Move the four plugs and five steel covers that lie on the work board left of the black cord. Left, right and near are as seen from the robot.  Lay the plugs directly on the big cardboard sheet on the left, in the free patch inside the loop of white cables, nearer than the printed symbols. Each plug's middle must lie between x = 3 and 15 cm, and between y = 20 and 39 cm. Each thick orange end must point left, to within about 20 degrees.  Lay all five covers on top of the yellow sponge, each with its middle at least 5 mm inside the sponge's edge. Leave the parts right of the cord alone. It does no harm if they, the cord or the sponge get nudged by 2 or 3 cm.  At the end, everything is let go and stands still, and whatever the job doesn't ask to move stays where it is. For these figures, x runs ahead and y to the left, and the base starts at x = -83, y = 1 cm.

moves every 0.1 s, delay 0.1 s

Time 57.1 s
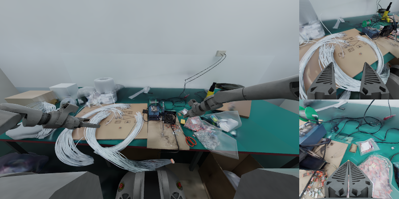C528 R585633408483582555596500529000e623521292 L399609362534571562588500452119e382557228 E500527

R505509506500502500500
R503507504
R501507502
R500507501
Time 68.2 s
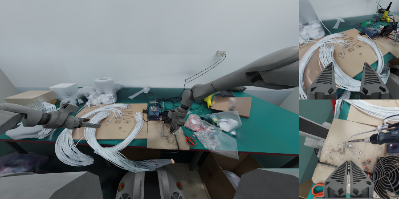C528 R546639368475597494477500597007e606512311 L399609362534571562588500452119e382557228 E500527

R500492500
R501489499
R501487499
R501491499
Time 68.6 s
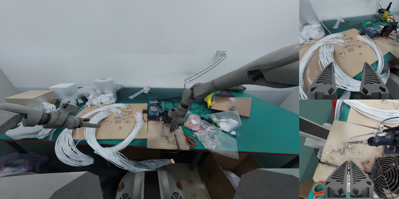C528 R545636369474597494476499597007e606511310 L399609362534571562588500452119e382557228 E500527

R501496499
R501499498
R501499498
R501499498
R501499498
R501499498
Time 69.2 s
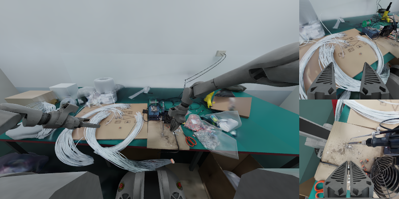C528 R546635369475597494476499597007e606510310 L399609362534571562588500452119e382557228 E500527

hold
hold
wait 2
R504494502501502501506
R507488505502505501500
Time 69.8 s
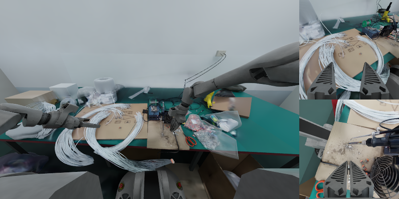C528 R547634368474596495478499598007e609510308 L399609362534571562588500452119e382557228 E500527

R516488512504511503500
R523492518506515505500
R527497521506517507500
R526499521506517508500
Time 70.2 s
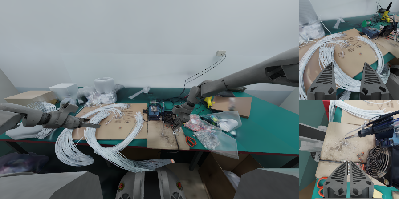C528 R554631374468595505495493600007e615510302 L399609362534571562588500452119e382557228 E500527

R526501521506517508500
R525501522506516509500
R524501523505516509500
R525502524505516510500
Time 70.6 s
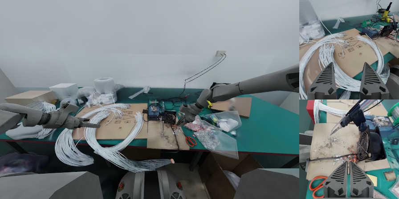C528 R563631382460590520519487597007e622515294 L399609362534571562588500452119e382557228 E500527

R525502524504516510500
R524501525504516511500
R523501526504515511500
R524501526504515511500
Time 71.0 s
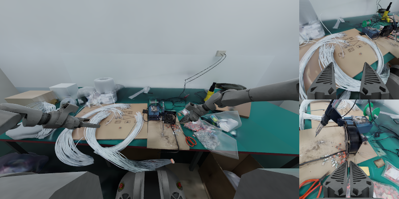C528 R572631392453581533541487590007e625522289 L399609362534571562588500452119e382557228 E500527

R523501526503514512500
R523502526503514512500
R522506523502512512500
R519508519501510511500
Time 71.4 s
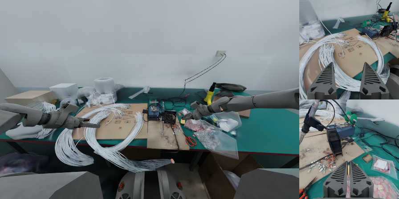C528 R581629405446570548562494579007e625530288 L399609362534571562588500452119e382557228 E500527

R515509513500507508500
R510512508500505505500
R506513507501504504500
R504513505500502503500
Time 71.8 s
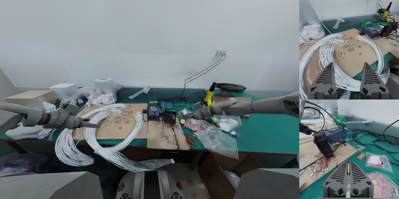C528 R584632409445565552567498574007e624535289 L399609362534571562588500452119e382557228 E500527

R503511503500501502500
R501509502
R500508500
R499507501
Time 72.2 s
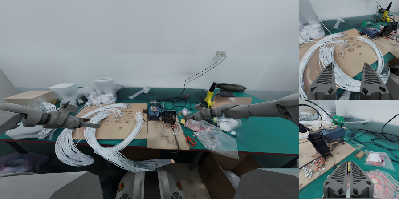C528 R585635410444564552568500573007e623538290 L399609362534571562588500452119e382557228 E500527

R499505501
R499505500
R500504501
R500503501
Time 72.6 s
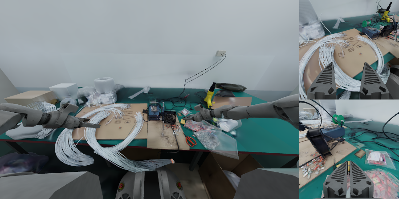C528 R585637410444564552568500573007e622540291 L399609362534571562588500452119e382557228 E500527

R499502501
hold
hold
hold
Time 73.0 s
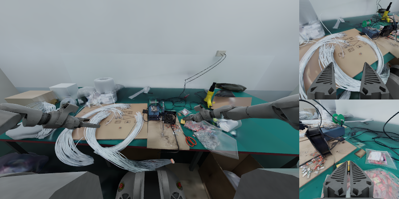C528 R585638410444564552568500573007e622540291 L399609362534571562588500452119e382557228 E500527

hold
hold
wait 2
R501501500500501500514
R501500500500501500511
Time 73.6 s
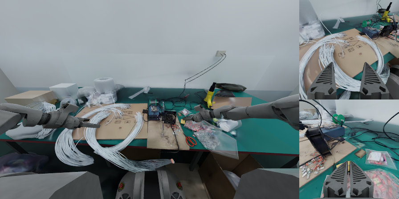C528 R585638410444564552568500573011e622540291 L399609362534571562588500452119e382557228 E500527

R500500500500500500506
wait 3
R500498500
R500495500
R500491500
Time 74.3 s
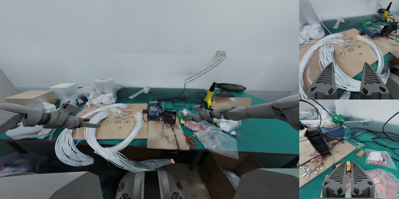C528 R585637410444564553568500573017e622539291 L399609362534571562588500452119e382557228 E500527

R500488499
R497484494498502499500
R494481490497504498500
R487480484496508498495
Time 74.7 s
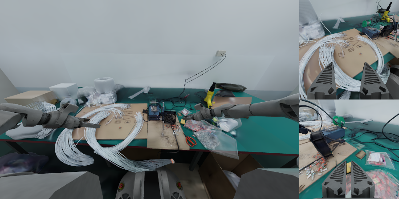C528 R583632407446566552570501571017e625535287 L399609362534571562588500452119e382557228 E500527

R483482478495511497495
R481484478495510498495
R480486479496511498500
R478492476495513498500
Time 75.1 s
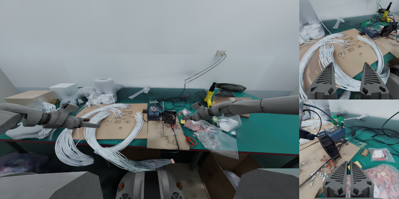C528 R577628398457572555581503559009e630528278 L399609362534571562588500452119e382557228 E500527

R479495477495511498500e503489489
R478497477496511498500e502487495
R475491482497512497500
R475492484498510498500
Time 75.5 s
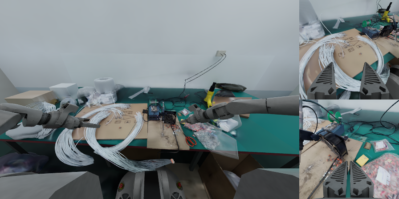C528 R568628388470577556590505543009e631525274 L399609362534571562588500452119e382557228 E500527

R476500480497510497500
R473502479497513497500
R474503480497510498500
R475508480498509498500e493490524
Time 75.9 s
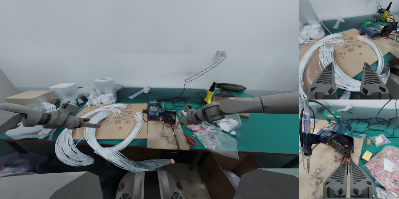C528 R559628380481580557596503527009e629523279 L399609362534571562588500452119e382557228 E500527

R478509484498510498500e490491528
R478508485498508498500
R482508487499506499500
R489507489499504499500
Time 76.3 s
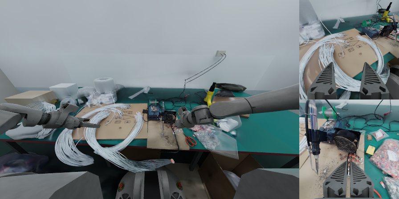C528 R552630376491581558599501515009e626521287 L399609362534571562588500452119e382557228 E500527

R493509492499503500500
R494509495500503500500
R495509494e491495515
R495508495499502499500e491492516
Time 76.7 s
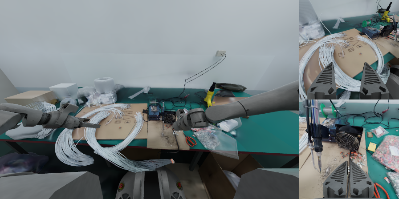C528 R550634372493582557599501510009e624522291 L399609362534571562588500452119e382557228 E500527

R494502500
R496502500
R498506497500502500500
R497505498e492495512
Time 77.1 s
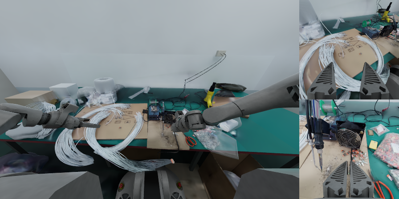C528 R549635372495582558600500509009e621520295 L399609362534571562588500452119e382557228 E500527

R497505497e491492513
R497500500
R498498501
hold
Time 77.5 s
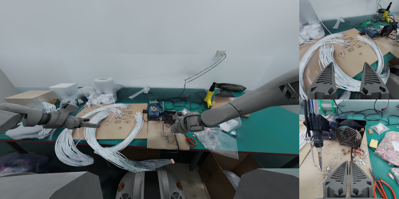C528 R548636372495582558600500508009e619518298 L399609362534571562588500452119e382557228 E500527

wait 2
Re492488510
Re487480515
R497495505
R500498502
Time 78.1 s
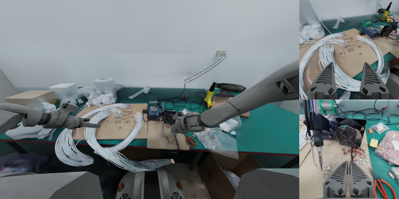C528 R548636372495582558600500508009e617515300 L399609362534571562588500452119e382557228 E500527

hold
R503502499
R502501499
hold
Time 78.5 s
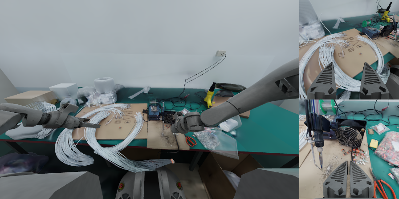C528 R548636372495582558600500508009e617514300 L399609362534571562588500452119e382557228 E500527

hold
hold
hold
hold
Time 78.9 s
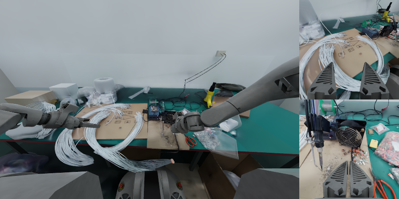C528 R548636372495582558600500508009e616513301 L399609362534571562588500452119e382557228 E500527

R500504500499501499500
R500506500
R501506501
R504505500
R505503501
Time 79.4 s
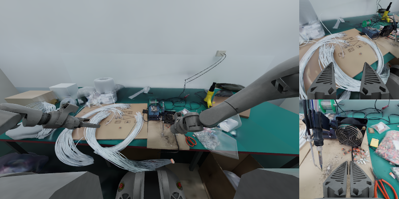C528 R548637371496582557600500508009e616514302 L399609362534571562588500452119e382557228 E500527

R505502501
R506501501
R505500502
R505499502
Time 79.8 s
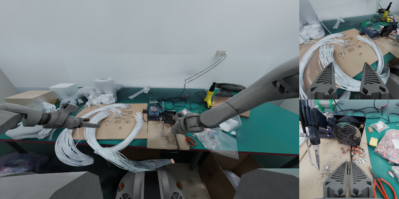C528 R549638371496582557600500507009e616514301 L399609362534571562588500452119e382557228 E500527

R504499502
R502499502
R501499502
hold
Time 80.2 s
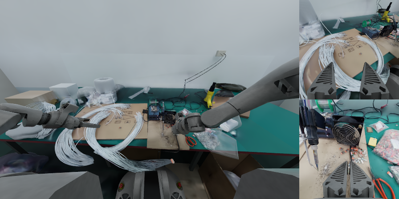C528 R550638371496582557600500507009e617514301 L399609362534571562588500452119e382557228 E500527

hold
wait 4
R500501500
R500502500501501500500
R500503500
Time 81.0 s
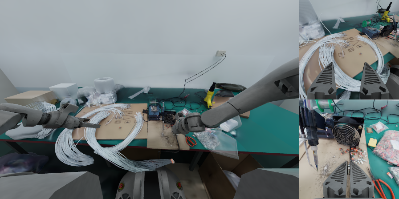C528 R550638372496582558600500507009e617514301 L399609362534571562588500452119e382557228 E500527

R500504499
R500503498
R501503498
R501503499
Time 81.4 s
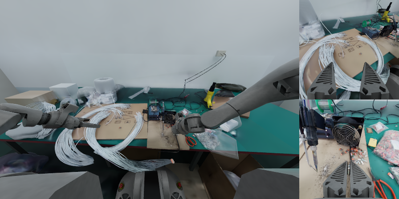C528 R550638372496581558600500507009e617515301 L399609362534571562588500452119e382557228 E500527

R501503499
R501502499
R500502499
R500502499
R501502498
R501501499
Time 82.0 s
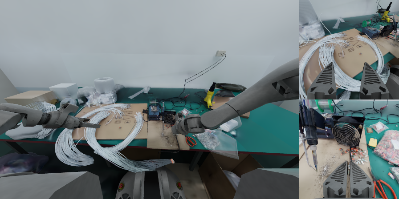C528 R550639372496581558600500507009e617515301 L399609362534571562588500452119e382557228 E500527

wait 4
R501501499
hold
R500502499
hold
hold
R501502499
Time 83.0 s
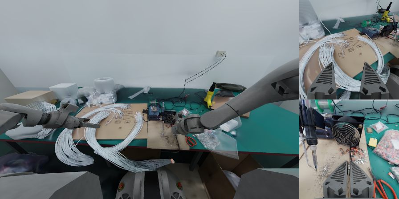C528 R550639372496581558600500506009e616515301 L399609362534571562588500452119e382557228 E500527

R501502499499500500495
R501501499499500500495
R499501500
hold
hold
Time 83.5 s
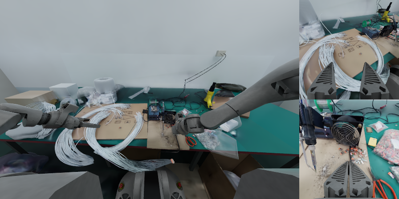C528 R551639372497582558600500506002e616515301 L399609362534571562588500452119e382557228 E500527

hold
R499498499
R498496499
R497496499
R495495500
R494493501
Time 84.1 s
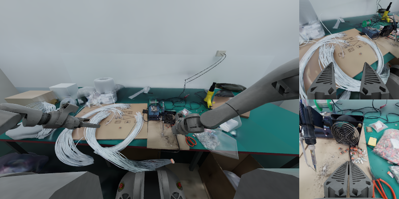C528 R551639371497582557600499506002e616515301 L399609362534571562588500452119e382557228 E500527

R493490502
R493487502
R494486502
R496489503
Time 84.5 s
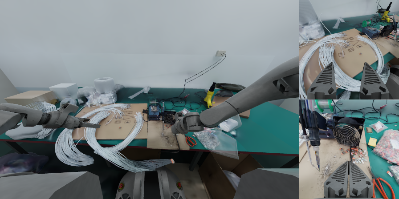C528 R549636371497582557600499506002e616514301 L399609362534571562588500452119e382557228 E500527

R497493503
R497496503
R497496502
R498496502
R498497501
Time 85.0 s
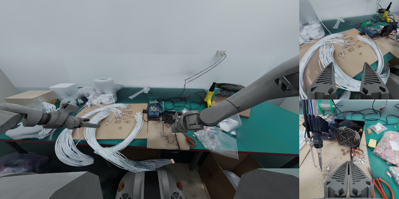C528 R549635371497582557600499506002e616513301 L399609362534571562588500452119e382557228 E500527

R499499501
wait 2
R503494503500498500500
R507489506500496500500
R518491514499492500500
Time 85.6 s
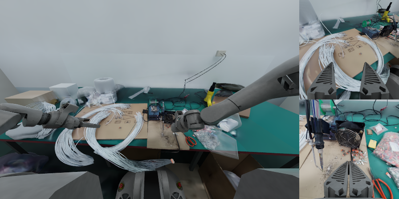C528 R549633371495583556600500509002e618510299 L399609362534571562588500452119e382557228 E500527

R526494523499488500500
R521494519500492499500
R521495519500491499500e512506482
R524501520499487500500e513512481
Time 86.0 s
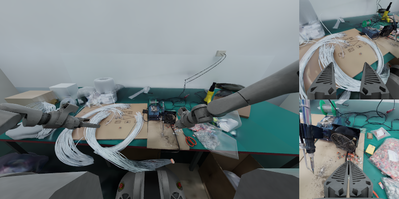C528 R556632378487583554597499524002e621507293 L399609362534571562588500452119e382557228 E500527

R523502515499492500500
R522501516499492499500
R524502520499487500500e504509494
R522501516499491499500e505514493
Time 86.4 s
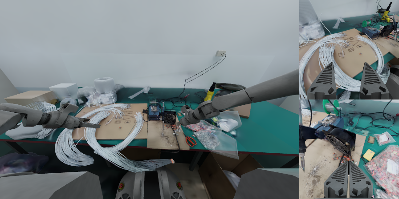C528 R564631387478583550591500541002e624509289 L399609362534571562588500452119e382557228 E500527

R523505513499492500500
R522506518499487501500
R520504515499491500500
R518504516500490499500e497510507
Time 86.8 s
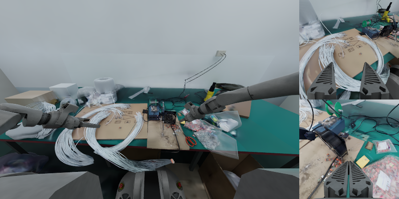C528 R572631394472584547586500552002e624513289 L399609362534571562588500452119e382557228 E500527

R518502523501485500500e495514512
R519507514499491500500
R514508513500492500500
R510504517501489501500
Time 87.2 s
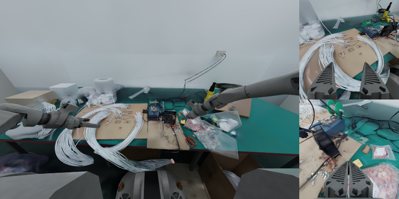C528 R577631401464583542576500565002e622516294 L399609362534571562588500452119e382557228 E500527

R512505518501490501500
R508506510500494500500
R505510506500495500500
R503511506501495500500
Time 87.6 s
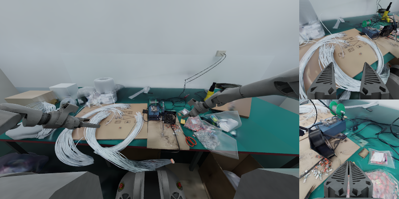C528 R580632407458582540569500572002e619520298 L399609362534571562588500452119e382557228 E500527

R504513505501496500500
R502511502
R501510499
R499508498
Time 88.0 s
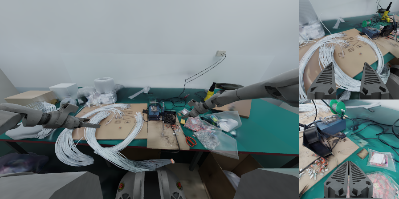C528 R581635409457581539567499574002e618524300 L399609362534571562588500452119e382557228 E500527

R499508499
R499506499
R499506498
R499506499
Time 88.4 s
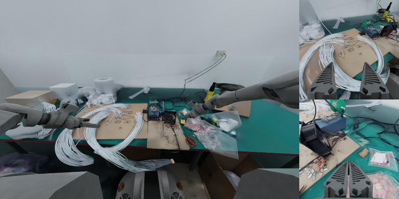C528 R581637409457582539567499574002e617525301 L399609362534571562588500452119e382557228 E500527

R500505500
R500504500
R499503499
R498502499
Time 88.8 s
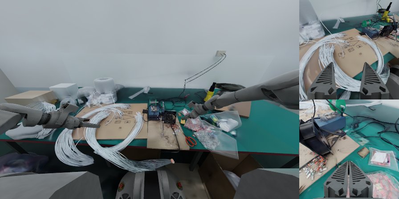C528 R582638409458582539567499574002e617525301 L399609362534571562588500452119e382557228 E500527

R498501499
R498501499
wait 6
R500500500500499500515
R500500500500499500515
R501500501500500500510
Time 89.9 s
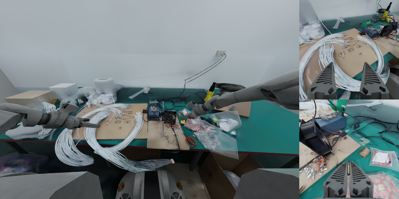C528 R581638408457581539566500575013e617526301 L399609362534571562588500452119e382557228 E500527

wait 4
R501498500
R500495500
R501490500
R501486500
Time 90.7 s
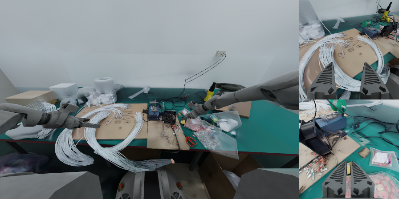C528 R581637409456581539566500575014e617525301 L399609362534571562588500452119e382557228 E500527

R499483495500497498500
R497481491500494496500
R491481485500489494500
R487483480500484492500
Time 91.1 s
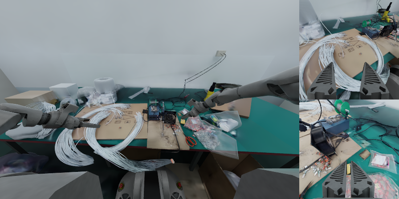C528 R579631405457584535560497580014e618519300 L399609362534571562588500452119e382557228 E500527

R484486477499482491500
R483488478500482492500
R482491478500481493500
R482493478500481493500
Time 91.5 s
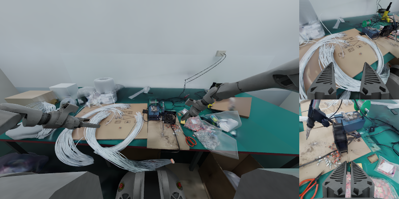C528 R573628394460589523537493592014e617512300 L399609362534571562588500452119e382557228 E500527

R482495478499480493500e498493501
R482496477499480494500e498496502
R484499476499481495500
R483501475498481496500
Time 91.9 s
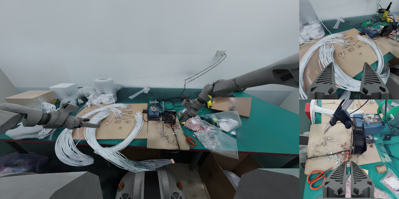C528 R567627385463592511510492599014e616509301 L399609362534571562588500452119e382557228 E500527

R481499477499480496500
R482501477499480496500
R481502476498480497500
R481502476498480498500
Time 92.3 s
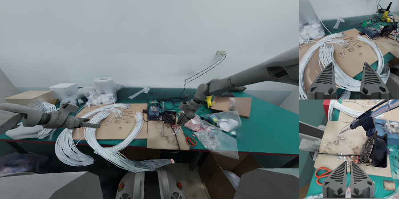C528 R560627376466594500483494598014e613508304 L399609362534571562588500452119e382557228 E500527

R480505476498480498500e492506509
R480506476497480499500e491507510
R483511475496481500500
R486511480498483500500
